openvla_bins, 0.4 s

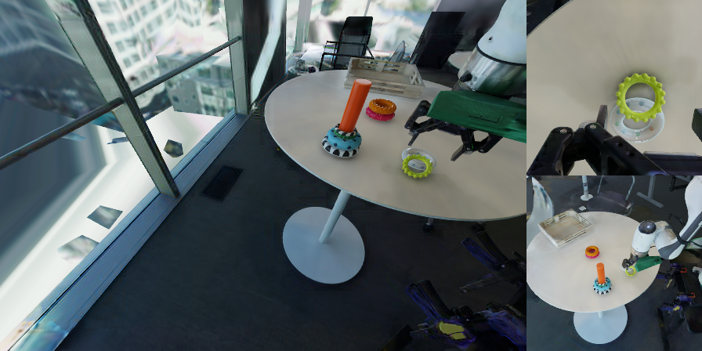R 387 -58 463, 12 57 82, -79 -45 43, 82. Camera 378, 1 -69 -72

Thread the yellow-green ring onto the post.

128 128 128 128 128 128 237
